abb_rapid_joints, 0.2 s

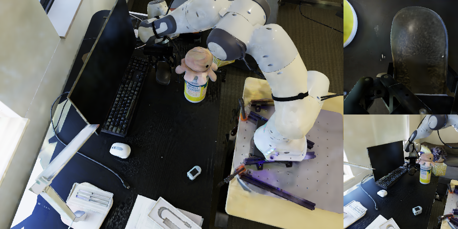R joints -20 44 -11 -95 24 118 43, 544 -252 52, -15 34 -93, 99 9 -12, 71. Camera 304 495 1161, 12 -42 -90, -97 -24 -1
MoveAbsJ [-19.9,44.3,-11.2,-94.6,23.6,118.4,43.3], vmax, fine, tool0;
g_MoveTo 71.3;

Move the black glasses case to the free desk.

MoveAbsJ [-19.7,43.7,-11.7,-93.9,22.6,116.5,43.6], vmax, fine, tool0;
g_MoveTo 31.6;
